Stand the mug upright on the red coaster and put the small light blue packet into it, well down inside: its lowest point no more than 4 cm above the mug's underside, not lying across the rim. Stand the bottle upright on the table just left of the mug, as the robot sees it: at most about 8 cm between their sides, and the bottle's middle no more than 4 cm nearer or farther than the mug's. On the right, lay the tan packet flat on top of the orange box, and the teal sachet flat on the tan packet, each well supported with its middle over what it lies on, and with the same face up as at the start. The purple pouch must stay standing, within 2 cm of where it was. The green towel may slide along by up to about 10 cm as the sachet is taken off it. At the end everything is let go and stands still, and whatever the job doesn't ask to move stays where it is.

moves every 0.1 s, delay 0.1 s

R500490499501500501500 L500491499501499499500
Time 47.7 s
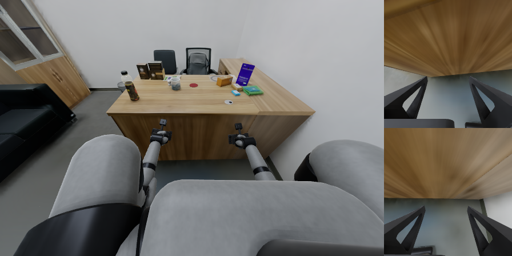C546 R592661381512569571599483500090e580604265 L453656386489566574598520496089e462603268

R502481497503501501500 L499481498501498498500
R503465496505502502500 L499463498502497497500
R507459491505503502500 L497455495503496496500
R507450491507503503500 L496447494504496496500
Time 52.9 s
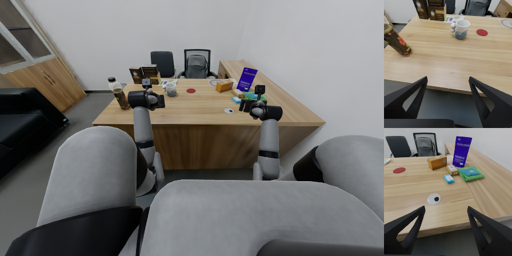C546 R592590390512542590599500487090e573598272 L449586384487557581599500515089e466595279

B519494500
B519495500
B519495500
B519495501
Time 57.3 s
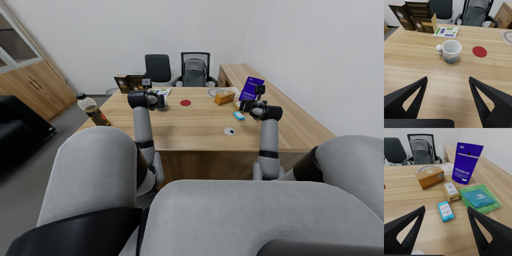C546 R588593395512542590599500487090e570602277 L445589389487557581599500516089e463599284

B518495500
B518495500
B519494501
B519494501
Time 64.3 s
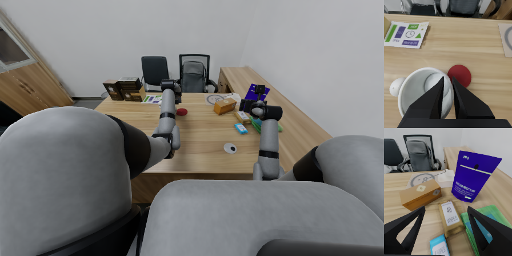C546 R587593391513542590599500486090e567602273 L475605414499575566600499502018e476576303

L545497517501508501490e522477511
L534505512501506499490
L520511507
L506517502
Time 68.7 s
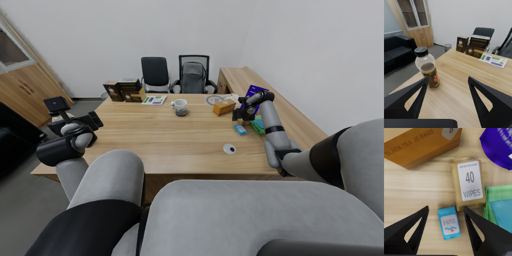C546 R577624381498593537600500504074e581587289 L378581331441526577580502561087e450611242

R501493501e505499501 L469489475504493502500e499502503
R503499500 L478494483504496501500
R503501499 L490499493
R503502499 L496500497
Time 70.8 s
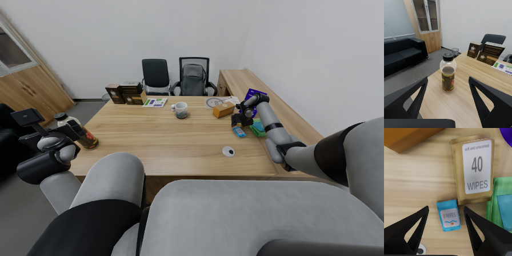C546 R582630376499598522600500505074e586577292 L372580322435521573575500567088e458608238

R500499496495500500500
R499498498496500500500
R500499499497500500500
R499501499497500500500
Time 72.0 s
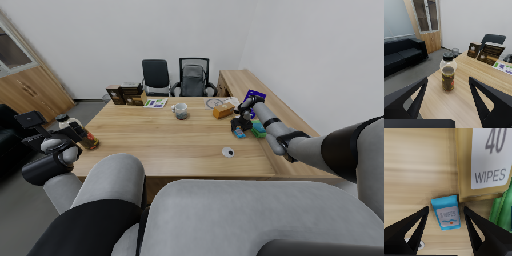C546 R580641370501600507600498506074e582575295 L369586320435521573575500566088e455612235

R497504503500500502500
R495503503
R500500500500500500500
R500500500
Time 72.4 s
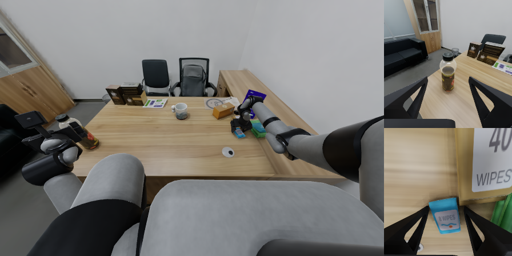C546 R580642371501600507600498506074e582573296 L369586320435521573575500566088e455612235

hold
R498500501
hold
R498500501500500502460
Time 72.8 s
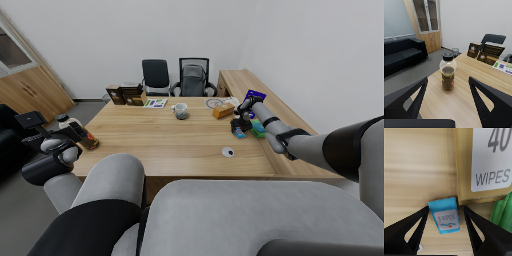C546 R580642370502600507600498506074e582573296 L369586320435521573575500566088e455612235

R498500501500500502460
R500500501500500500460
R500499502501500500460
R500499501501500500460
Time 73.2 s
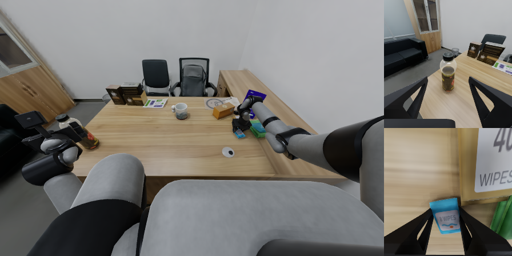C546 R580642370500600506600499506049e581573296 L369586320435521573575500566088e455612235

R500499501501500500460
hold
hold
hold
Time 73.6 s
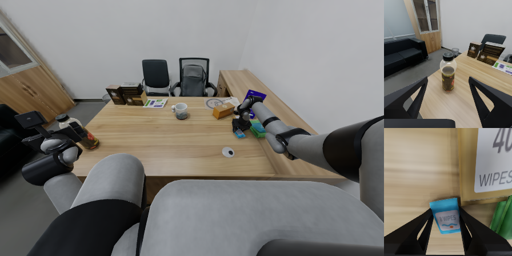C546 R580642370501600507600499507049e582574295 L369586320435521573575500566088e455612235

hold
R500494502503501501490
R500487505507501502490
R498475508512500503490
R496468509515500503490
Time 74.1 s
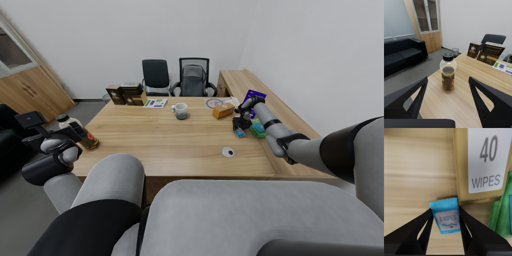C546 R580637374499598518600500505049e583579292 L369586320435521573575500566088e455612235

R479465513519496504490
R463466515521491505490
R451465517523487506490
R451465517523487505490
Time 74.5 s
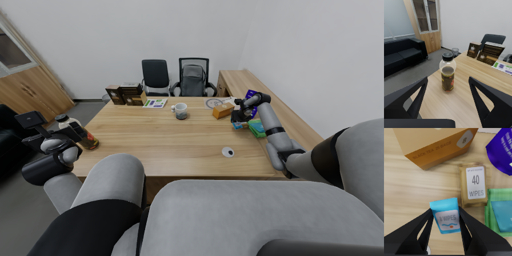C546 R568622381491587548599502515049e584588285 L369586320435521573575500566088e455612235

R450467515522488505490e495513489
R447469514522488505490e490515491
R441472512519489507490
R439474509517491507490
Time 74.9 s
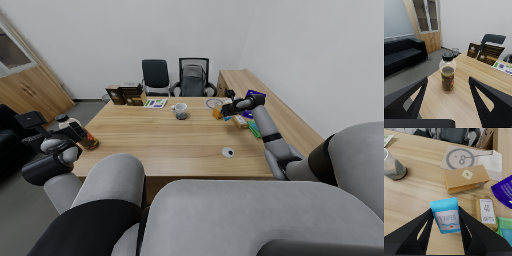C546 R547610387477568570595501531049e582593281 L369586320435521573575500566088e455612235

R441473508516494507490e473513499
R438475505514494507490e466515500
R434478503513493508490
R434478503513494507490
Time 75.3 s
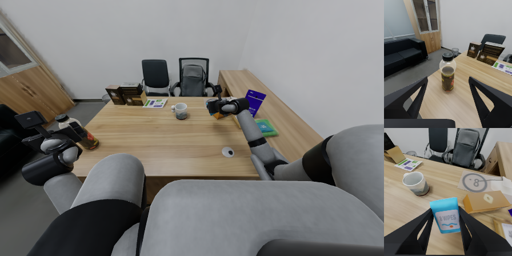C546 R523600390466548581592501539049e572597281 L369586320435521573575500566088e455612235

R443480504512496506490
R449483503510496505490e466506500
R462486503508497504490e469506498
R466489500505496505490
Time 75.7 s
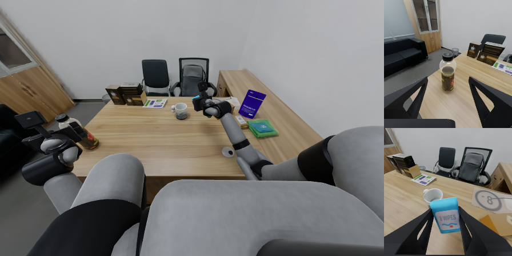C546 R503594392460532586590500543049e562599281 L369586320435521573575500566088e455612235

R481493499503498502490
R493496500
R497497500
R497498500
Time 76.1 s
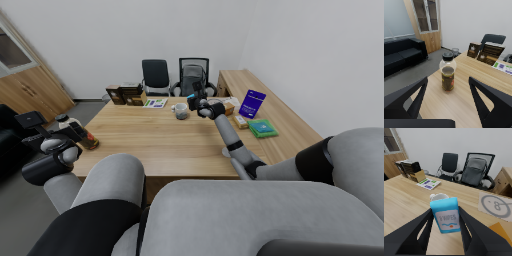C546 R499593392458530586590501544049e559600281 L369586321435521573575500566088e455612235

R498497500
R497497500
R498497500
R498498499
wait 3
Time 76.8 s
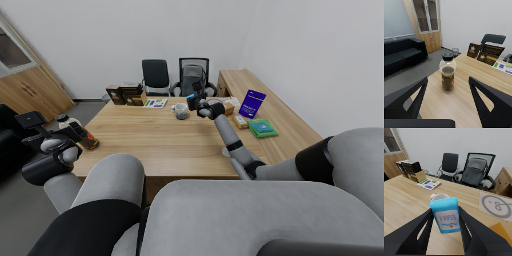C546 R499593392458530586590501544049e557599282 L369586321435521573575500566088e455612235

hold
R493499507500499500490
R486500514499498500490
R475499522500496500490
R469494528501496501490e473480521
R466494531501496501490e469475522
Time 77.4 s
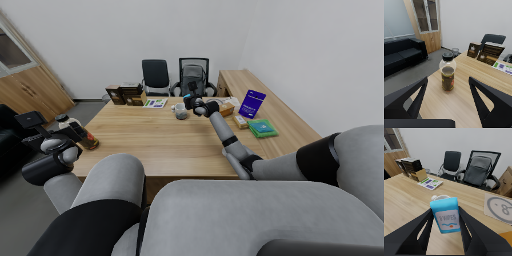C546 R490596400454532583588500548049e552594287 L369586321435521573575500566088e455612235

R466493532501496501490
R470501527501496500490
R475508523501496501490
R486523512
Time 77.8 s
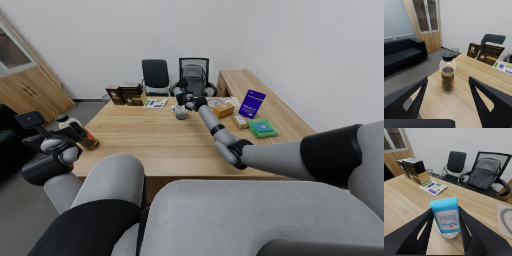C546 R477599411450531581585500553049e542585295 L369586321435521573575500566088e455612235

R496533503
R501530501
R502529499
R500519500
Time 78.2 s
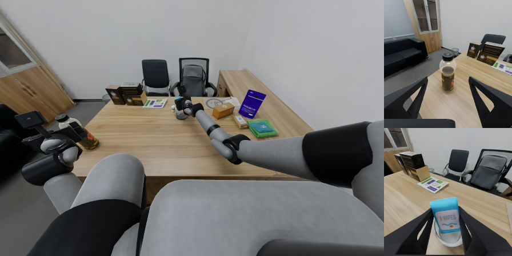C546 R477611412450532580585499553049e539581296 L369586321435521573575500566088e455612235

R498515500
R499509500
hold
R501497502
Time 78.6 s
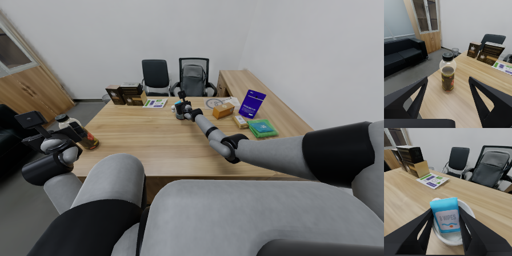C546 R476616412449531580585500553049e537581297 L369586321435521573575500566088e455612235

R501497502
R501497501
R500497501
hold
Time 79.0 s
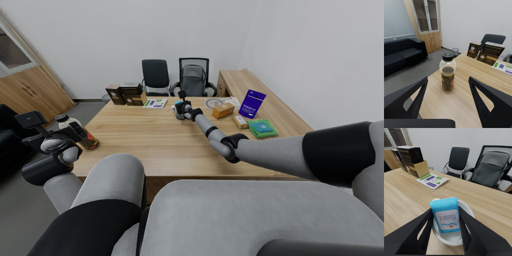C546 R476616412449531580585501553049e537580297 L369586321435521573575500566088e455612235

hold
hold
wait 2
R500499500500500500514 L496508504
R500499500500500500508 L493517508
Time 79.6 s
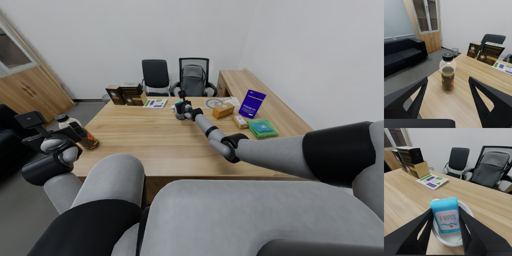C546 R476616412449531580585501553049e537580297 L368586321435520573575500566088e455612236

R500499500500500500507 L488531512
L485537514
R507494493 L483540517
R513489486 L483537518499499501500
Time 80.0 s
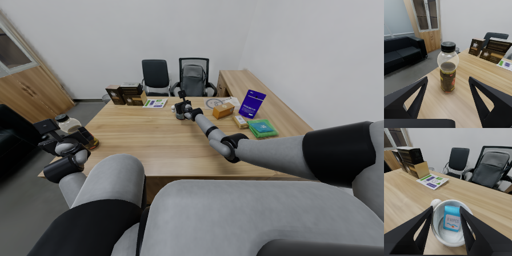C546 R476613412448530580584501554056e540583295 L363602327435521573574500567088e454612237

R529488478499503499500 L478526523
R544496471496505497500 L474513530
R557501470494507496505 L476499528
R562502472493510495505 L482493525
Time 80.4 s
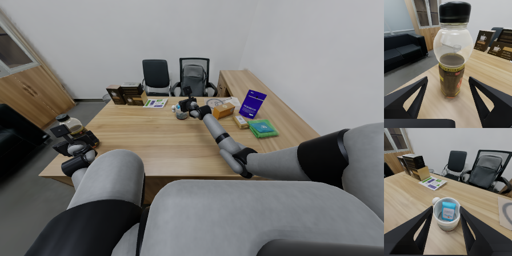C546 R491605402453532582587501550058e552594287 L354613336434522572574500568088e449610243

R563503472492510496507 L484494521
R562501472492510496505 L484496519
R566502475493511495507 L491494512
R563503475493510496505e512516474 L497493505
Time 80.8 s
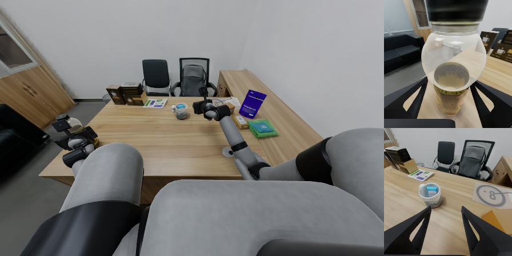C546 R516602392466541584593501537066e563602278 L348613342434522572574500568088e444607250

R564506477492510496507e509514476 L499494502501501501460
R561508479492509497505 L500495502501501501460
R560509482492505498507 L500496501500500500460
R562510483491502498505 L499496500500500500460
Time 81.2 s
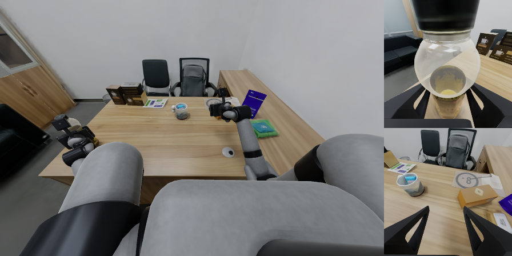C546 R543603384479550584597500525074e570605271 L349613343434521573574500567067e444607250

R563513486490502497507 L499496500500500500460
R561514488491502497505 L500497501500500500460
R561514491491501497507 L500491501
R562515492491501497505 L499483500
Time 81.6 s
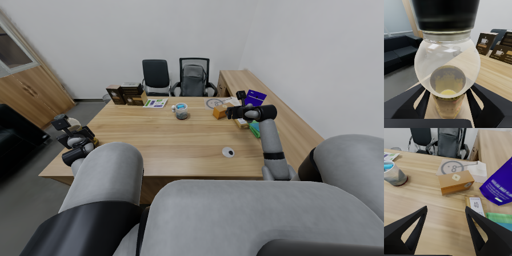C546 R569608380482560578598500522083e582603267 L349613343435522573574500567067e443607250

R560516492491502497506 L500476501
R556512493492502497500 L499472501
R541509495494501498500 L500480501
R531506496496501499500 L499490500
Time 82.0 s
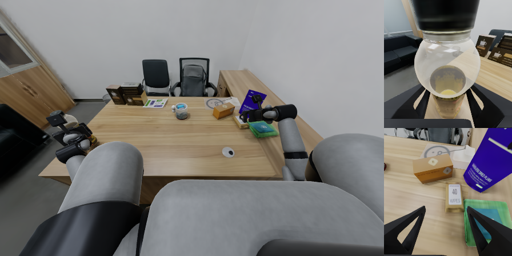C546 R592614377487570571598499519088e593598265 L348606343435522573575500567067e443606251

R513502498 L500496500
R505501499 L500496500
L500496500
L500496500
